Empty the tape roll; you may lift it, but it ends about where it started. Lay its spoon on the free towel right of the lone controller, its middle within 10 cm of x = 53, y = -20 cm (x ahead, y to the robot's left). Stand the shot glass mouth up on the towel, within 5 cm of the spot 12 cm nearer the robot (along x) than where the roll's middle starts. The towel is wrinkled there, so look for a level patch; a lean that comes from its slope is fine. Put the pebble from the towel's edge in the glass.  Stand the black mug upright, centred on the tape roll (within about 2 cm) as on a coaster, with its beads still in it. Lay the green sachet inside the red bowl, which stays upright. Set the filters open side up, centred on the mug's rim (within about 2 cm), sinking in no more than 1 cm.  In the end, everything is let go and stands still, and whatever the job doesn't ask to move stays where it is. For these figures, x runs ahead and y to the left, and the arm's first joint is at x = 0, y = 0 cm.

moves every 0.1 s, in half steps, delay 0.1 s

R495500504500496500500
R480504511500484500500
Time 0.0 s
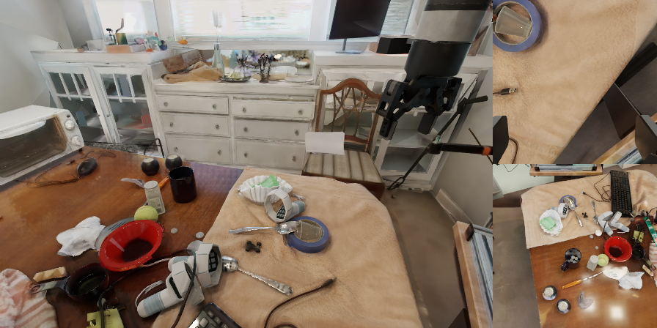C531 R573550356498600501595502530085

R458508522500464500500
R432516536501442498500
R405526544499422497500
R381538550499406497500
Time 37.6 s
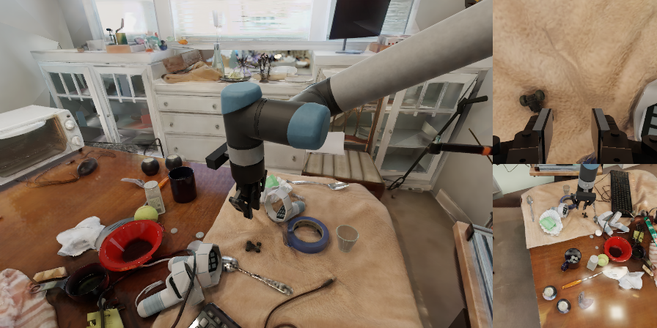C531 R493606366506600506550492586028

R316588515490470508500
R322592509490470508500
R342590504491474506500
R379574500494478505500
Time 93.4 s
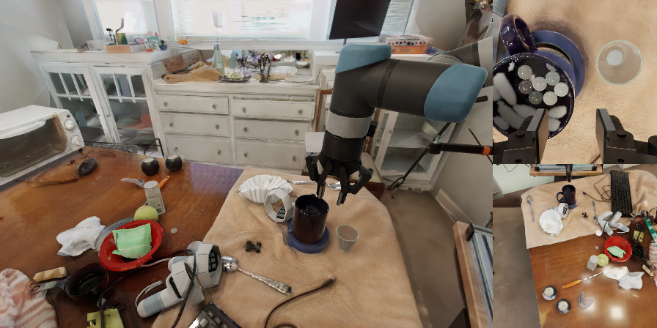C531 R545587358500600501583501445034

R499494502
R499496502
hold
hold
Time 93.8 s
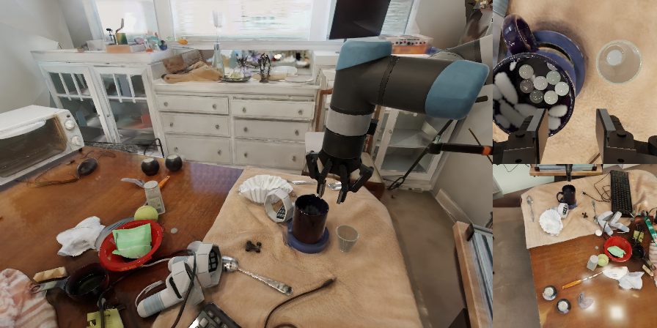C531 R545586358500600501583501445034

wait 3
R499500502
R495500504498494499500
R490498508498488499500
R483498515498480499500
R475500522496470499500
R470500530496462499500
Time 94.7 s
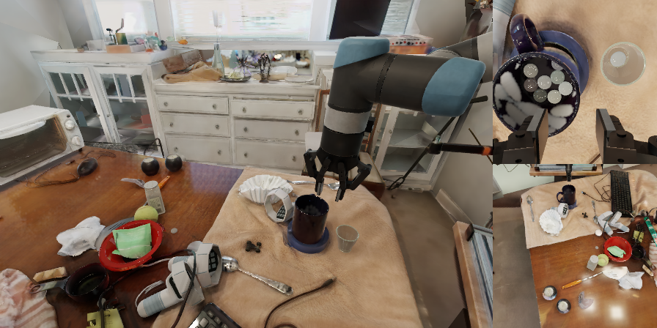C531 R543585359500600501586501449034

R464500536494452498500
R458500544494444498500
R453502548494438498500
R448504554493432500500
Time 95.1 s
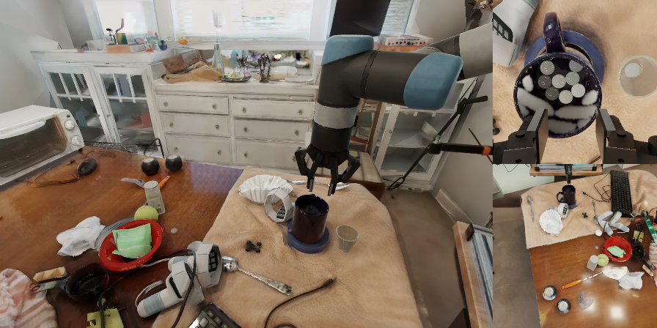C531 R539585363500600499594500465034

R443506558493426500500
R440508563493422500500
R438510566492418502500
R435512570492414502500
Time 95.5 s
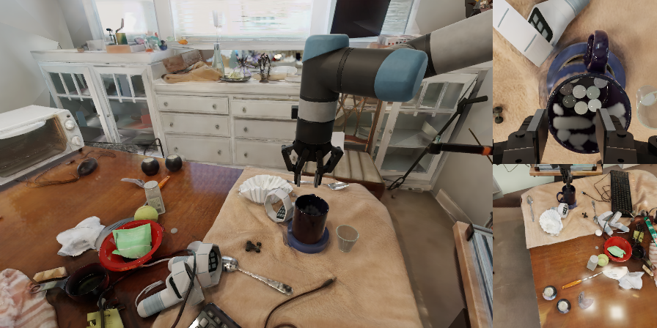C531 R532585369501600497600499494034

R434516571491412503500
R436520573491412503500
R436524573491410503500
R438526574489412505500
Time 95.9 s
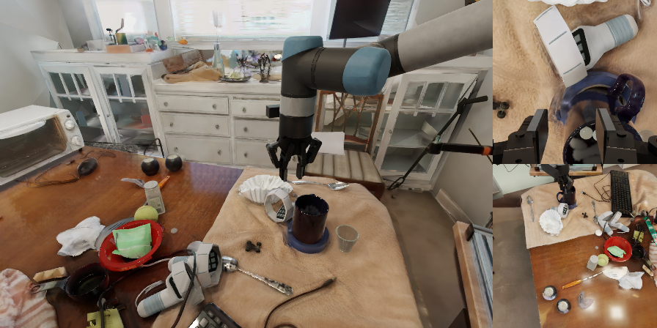C531 R524586379501600494594501535034

R439528572489412505500
R440530570489414505500
R444532568490416508500
R447534563490420508500
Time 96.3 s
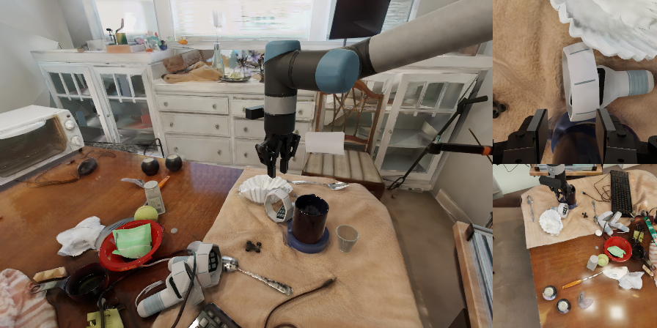C531 R516589387502600490575505566034

R451536561490424508500
R456536557491430506500
R460534552491434506500
R466534547491442506500
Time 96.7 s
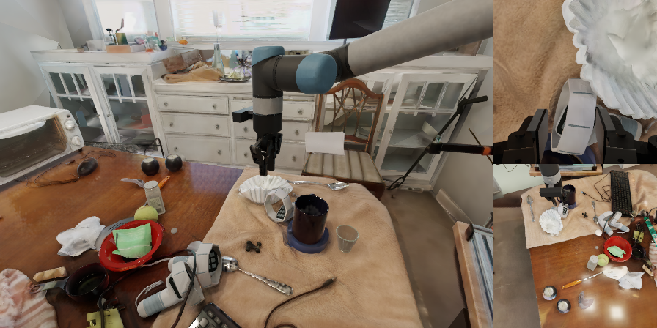C531 R510593394502599488550509586034

R469530542494448505500
R476528535494456505500
R481524528495466504500
R486520520496476502500
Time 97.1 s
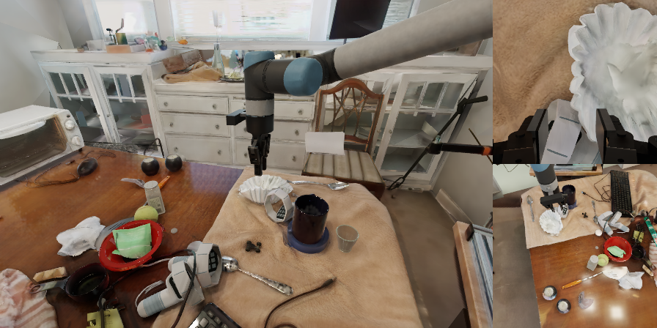C531 R507595398503599486533512594034

R493514514496486502500
R497512508497492501500
R499508504
R501508503
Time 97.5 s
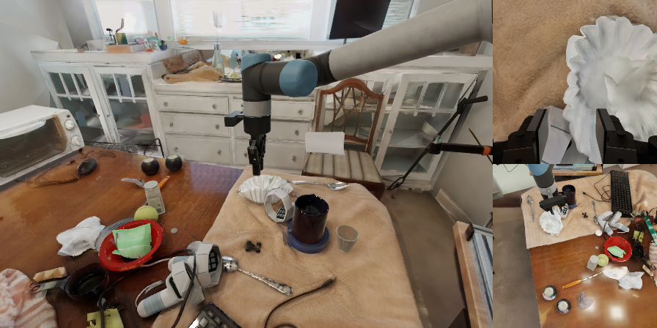C531 R505596400503599485525514596034

R501508503
R502506501
R502504501
hold
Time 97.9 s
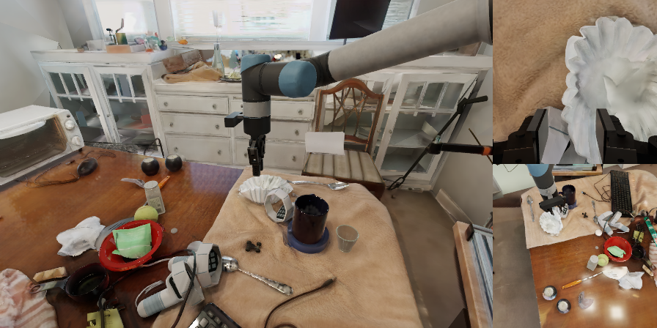C531 R505597401503599485525514596034

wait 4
R500508493503502499500
R497514486505504496500
R498526484508506496500
R500532483509506494500
